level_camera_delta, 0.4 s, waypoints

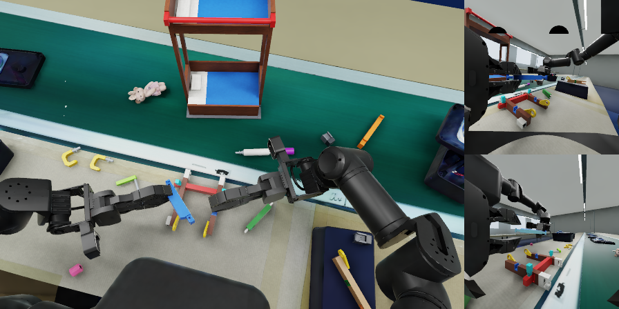R -43 752 190, -96 0 -28, 0 100 0, 38. L -163 755 218, 95 12 30, -7 98 -17, 14. Camera 881, 0 92 39, 100 0 0

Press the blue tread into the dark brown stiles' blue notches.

R500500500500500500499 L538496503519504491486
